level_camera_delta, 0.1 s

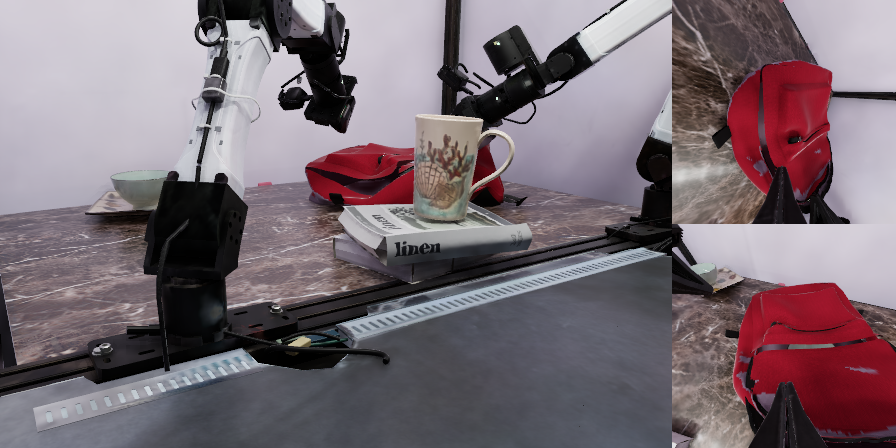R 212 121 1154, -69 52 50, 59 0 81, 4. L 9 107 1136, 21 70 69, 37 -71 60, 0. Camera 269, 0 25 97, 100 1 0

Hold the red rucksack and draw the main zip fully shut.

R498494503502501502496 L506511496496500501500
